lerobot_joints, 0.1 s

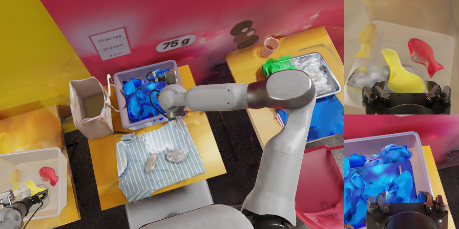R joints -144 -56 87 98 151 -3 55, 553 -132 217, 41 -5 -91, -15 -99 -1, 69. L joints 2 -6 87 -84 -99 10 -1, 318 563 28, 36 1 -93, 10 -99 2, 85. Camera 141 -29 1256, 29 -8 -95, -27 -96 0
{"right_j1.pos": -144.4, "right_j2.pos": -56.3, "right_j3.pos": 87.4, "right_j4.pos": 98.4, "right_j5.pos": 151.2, "right_j6.pos": -3.2, "right_j7.pos": 55.3, "right_grip.pos": 78, "left_j1.pos": 2.4, "left_j2.pos": -6.4, "left_j3.pos": 87.3, "left_j4.pos": -84.4, "left_j5.pos": -98.9, "left_j6.pos": 9.7, "left_j7.pos": -1.3, "left_grip.pos": 96}

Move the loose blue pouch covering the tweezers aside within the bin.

{"right_j1.pos": -145.7, "right_j2.pos": -56.6, "right_j3.pos": 87.3, "right_j4.pos": 97.4, "right_j5.pos": 150.2, "right_j6.pos": -3.1, "right_j7.pos": 54.6, "right_grip.pos": 79, "left_j1.pos": 1.1, "left_j2.pos": -3.8, "left_j3.pos": 86.6, "left_j4.pos": -87.0, "left_j5.pos": -97.7, "left_j6.pos": 11.7, "left_j7.pos": -1.7, "left_grip.pos": 97}
